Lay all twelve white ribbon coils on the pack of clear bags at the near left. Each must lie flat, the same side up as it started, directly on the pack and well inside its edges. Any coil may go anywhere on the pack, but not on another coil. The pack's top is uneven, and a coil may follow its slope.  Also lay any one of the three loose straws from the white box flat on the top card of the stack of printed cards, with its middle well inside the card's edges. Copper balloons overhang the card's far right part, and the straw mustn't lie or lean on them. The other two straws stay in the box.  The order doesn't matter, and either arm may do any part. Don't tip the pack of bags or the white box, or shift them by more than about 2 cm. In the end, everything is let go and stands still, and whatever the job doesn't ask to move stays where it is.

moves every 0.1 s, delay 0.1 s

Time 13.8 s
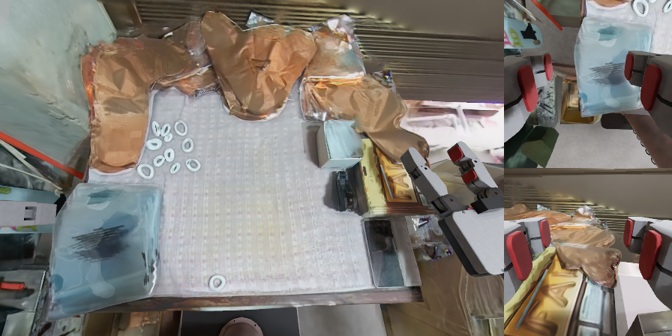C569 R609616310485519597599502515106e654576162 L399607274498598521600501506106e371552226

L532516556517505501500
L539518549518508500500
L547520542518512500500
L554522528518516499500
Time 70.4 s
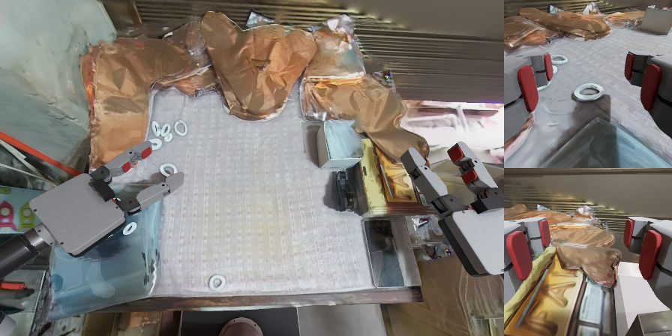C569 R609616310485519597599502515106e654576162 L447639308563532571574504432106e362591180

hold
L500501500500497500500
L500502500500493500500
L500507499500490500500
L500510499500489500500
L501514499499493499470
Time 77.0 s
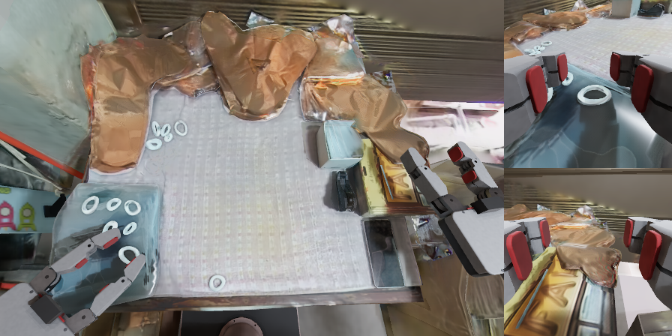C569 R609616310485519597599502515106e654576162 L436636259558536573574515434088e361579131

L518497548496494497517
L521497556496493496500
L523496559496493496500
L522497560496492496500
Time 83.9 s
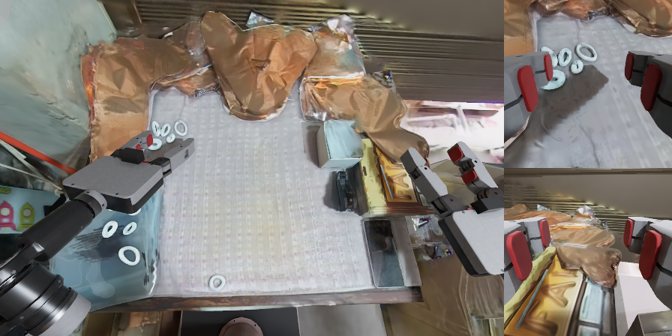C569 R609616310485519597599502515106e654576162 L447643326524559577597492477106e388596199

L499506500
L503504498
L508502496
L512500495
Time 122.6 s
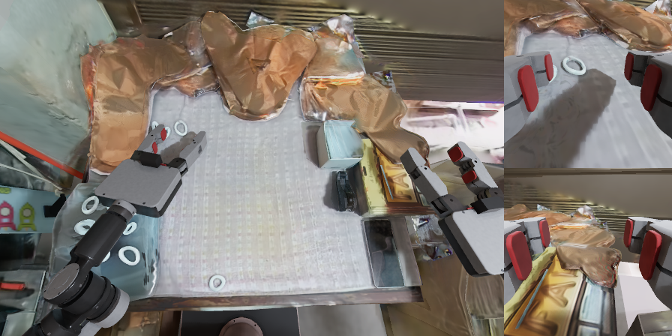C569 R609616310485519597599502515106e654576162 L455645331524541588597491477106e403602186

L500501485
L500502485
L500502485
L500501485
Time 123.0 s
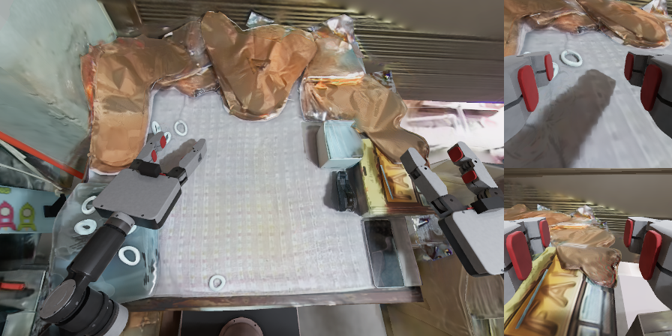C569 R609616310485519597599502515106e654576162 L455645325524541588597492477106e402604181

L500502487
L501502488
L500494493
L500487498
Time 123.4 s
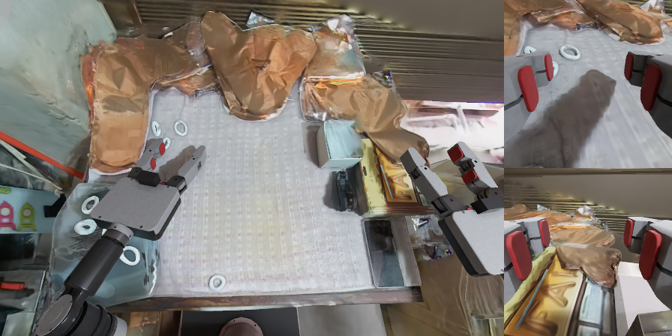C569 R609616310485519597599502515106e654576162 L455644321524541588597491478106e400604177

L494485504502501501500
L486487508504502503500
L474491514507502505500
L466494519509503506500
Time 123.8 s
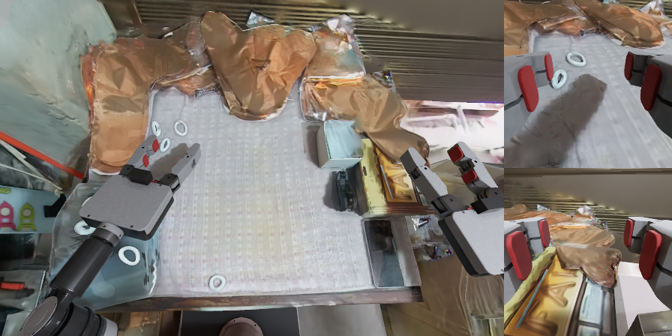C569 R609616310485519597599502515106e654576162 L449639323525537590597496475106e397604177

L471499515507502505500
L480500510505501503500
L491500504
L496501501e497500501
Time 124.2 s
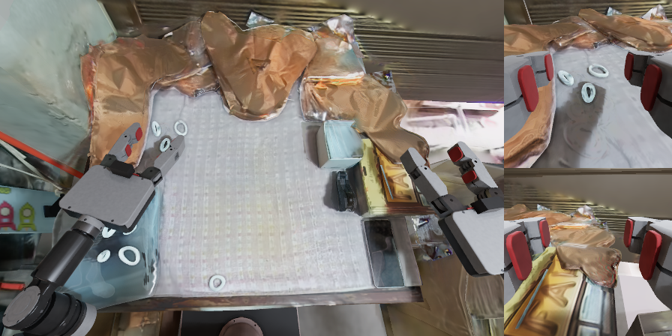C569 R609616310485519597599502515106e654576162 L440639328525532592596504473106e395604176

hold
hold
hold
hold
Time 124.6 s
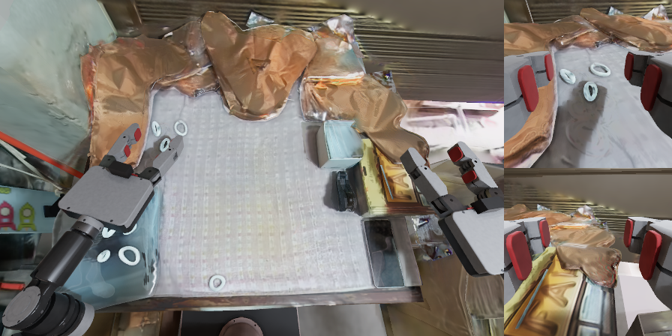C569 R609616310485519597599502515106e654576162 L440639328525532592596503473106e395604176

L500504500500502500460
L501508501499503500460
L500513501499505501485
L502516501500507501481
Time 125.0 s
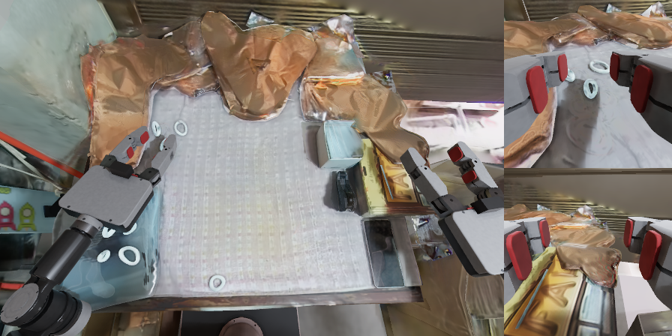C569 R609616310485519597599502515106e654576162 L441642328530532590595503467043e395604177

L499514502500504500500e512500502
L499510502500502499500
L499508501
L499507500
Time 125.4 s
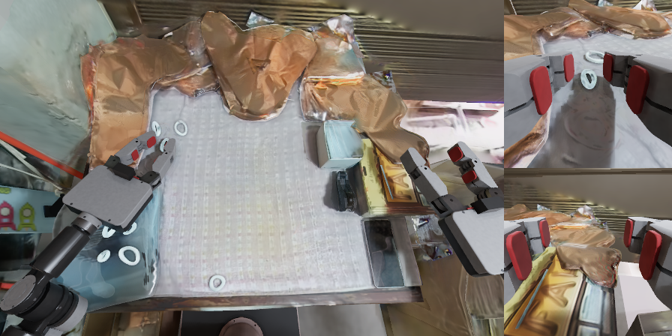C569 R609616310485519597599502515106e654576162 L441647328534532588593504463047e398603178

L500505500
L500505500
L500503500
hold
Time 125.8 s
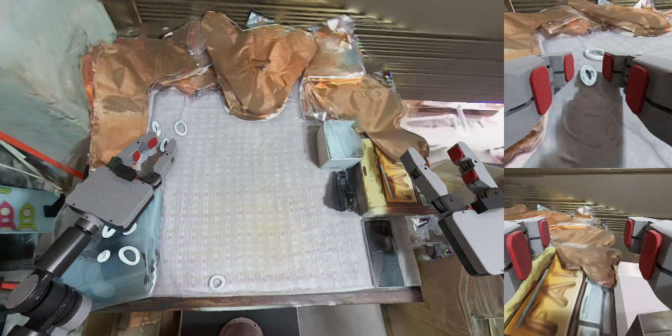C569 R609616310485519597599502515106e654576162 L441648328534532588593504463047e401603178

L500501500500501501475
L500501500500500501476
hold
hold
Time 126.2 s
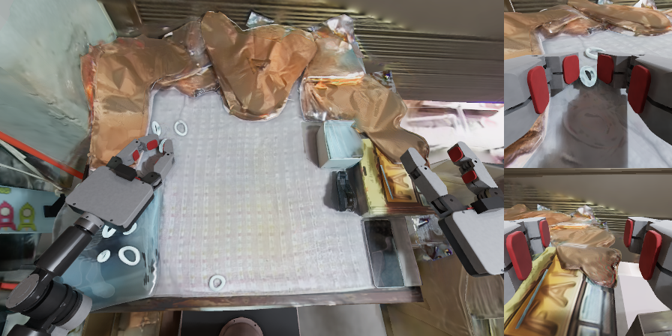C569 R609616310485519597599502515106e654576162 L441648328534532588593504463023e401603178

hold
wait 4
L500496500
L500492500
L501484500
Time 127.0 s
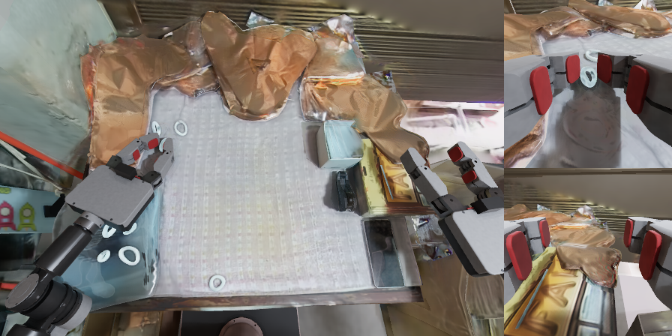C569 R609616310485519597599502515106e654576162 L441646329534532589593504463022e397603179

L501477499
L502478498
L501482498
L502490499
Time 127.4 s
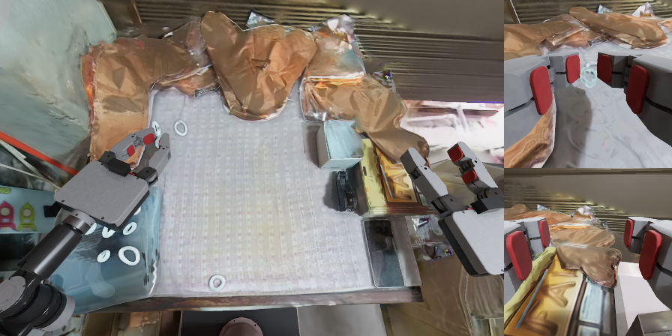C569 R609616310485519597599502515106e654576162 L441639328534532588593504463022e386602180

L502497500
hold
hold
hold
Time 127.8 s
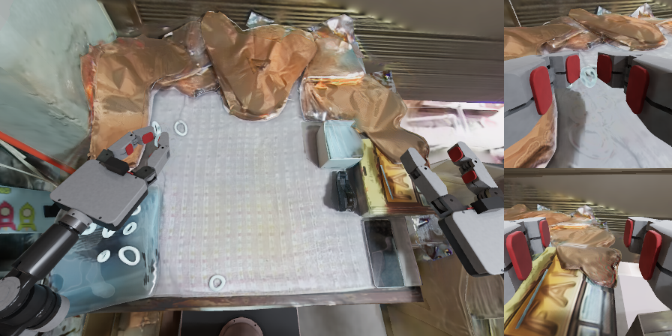C569 R609616310485519597599502515106e654576162 L441638328534532588593505463022e381600181

hold
L499500493500501500500
L498499487500502500500
L494499471500504500500
L493499457501505501500
L490500448501506501500
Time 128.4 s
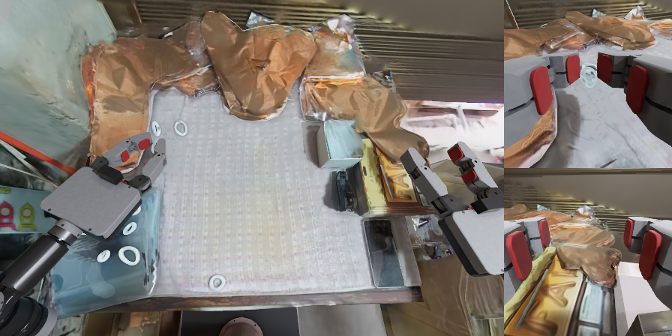C569 R609616310485519597599502515106e654576162 L440636317538531587591505458022e376599172

L490499443501507501500
L488499442501506501500
L489499442501506501500
L488499442501506501500
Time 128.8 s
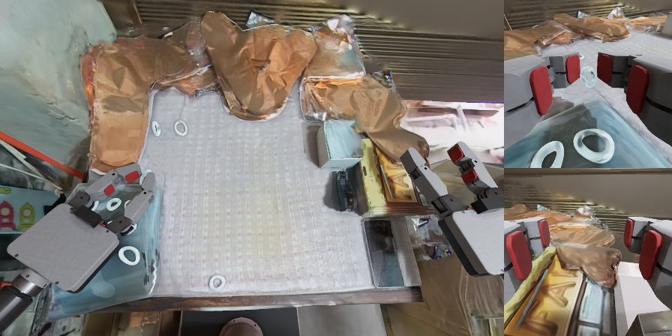C569 R609616310485519597599502515106e654576162 L437634293547530583586507449022e373596150

L488499442501507501500e498480450
L488501442501507501500e499477454
L489502442501506501500
L488507443500506501500
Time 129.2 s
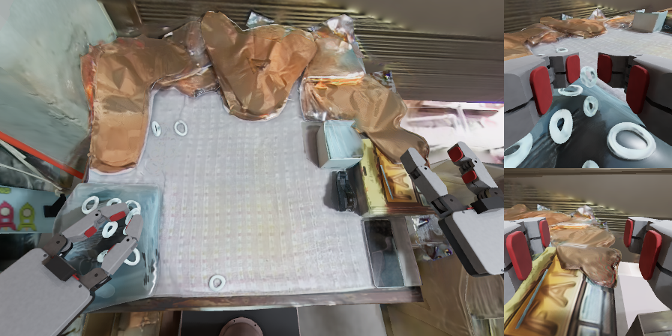C569 R609616310485519597599502515106e654576162 L435634268555529578579510440022e375588131

L489510443500506500500
L490511448501505500500
L490511454501505501500
L493512469500503501500e496488491
